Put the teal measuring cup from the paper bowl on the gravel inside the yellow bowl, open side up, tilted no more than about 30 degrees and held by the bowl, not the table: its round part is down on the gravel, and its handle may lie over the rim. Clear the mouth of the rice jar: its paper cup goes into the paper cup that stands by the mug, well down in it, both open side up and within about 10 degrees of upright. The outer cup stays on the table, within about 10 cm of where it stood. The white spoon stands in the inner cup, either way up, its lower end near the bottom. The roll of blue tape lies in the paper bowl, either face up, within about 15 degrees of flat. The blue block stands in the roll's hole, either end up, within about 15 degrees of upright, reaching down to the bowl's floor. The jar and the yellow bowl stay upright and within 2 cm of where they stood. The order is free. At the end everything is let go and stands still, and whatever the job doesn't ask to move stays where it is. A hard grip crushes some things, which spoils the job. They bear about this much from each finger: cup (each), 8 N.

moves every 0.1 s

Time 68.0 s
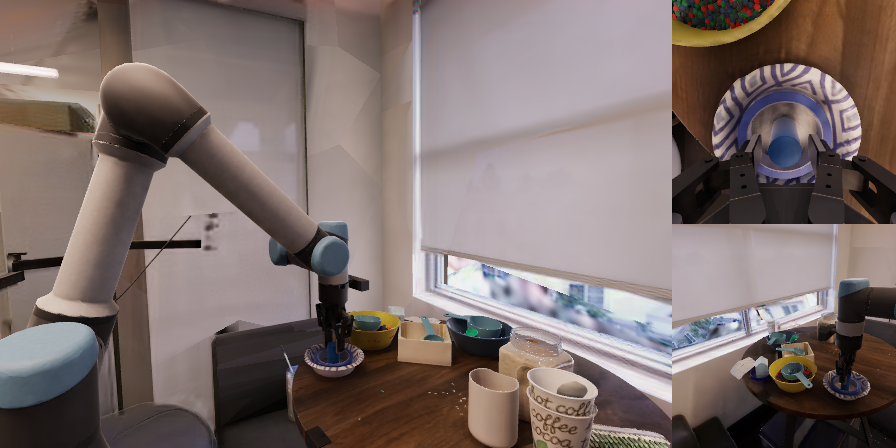C503 R496589448500600500557500418046

R499501499500500500507
hold
hold
R501494500
R501488500
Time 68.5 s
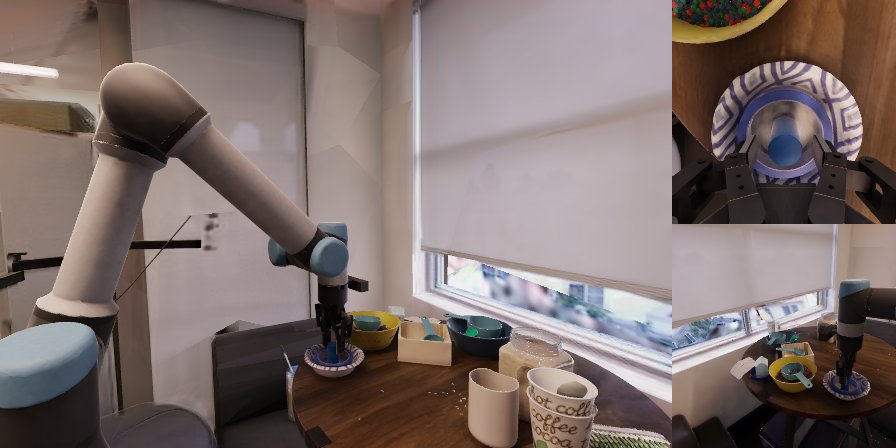C503 R496589447500600500557500418050

R500473500
R500458499
R497440496500500500535
R495427493500500499535
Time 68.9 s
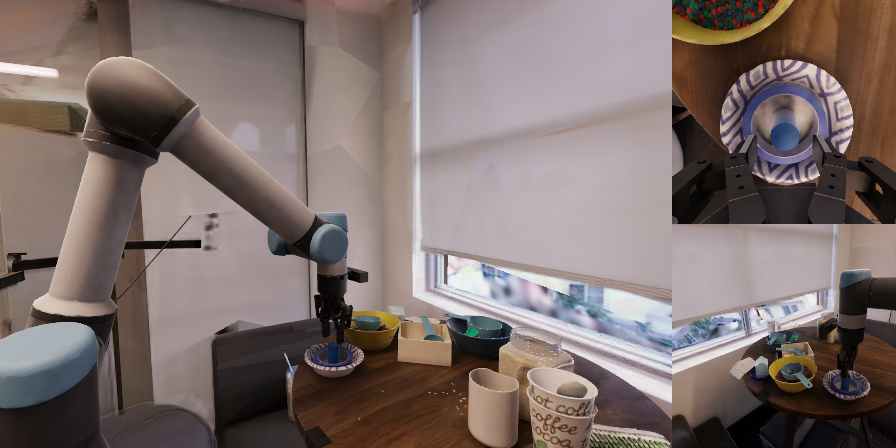C503 R495581447499600500557500418050

R492422490500500499535
R489421488500500499535
R490434489500500499526
R491446490500500499511
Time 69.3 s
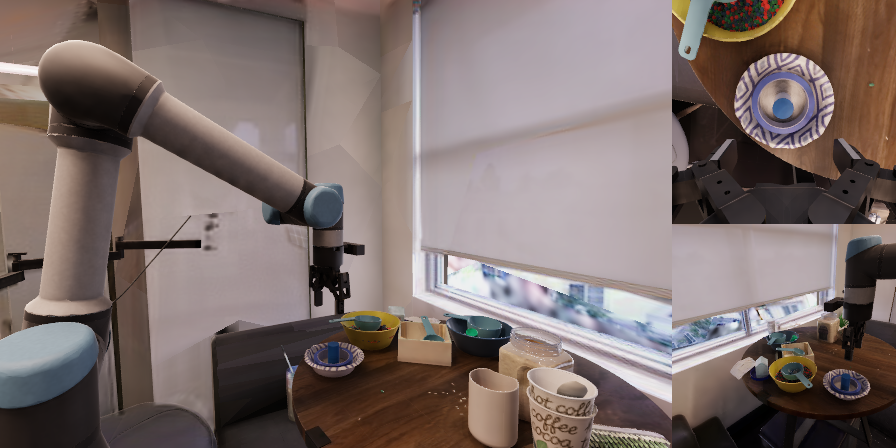C503 R493564445499600499557500418085

R495463493
R497476496
R500485498
R501490499
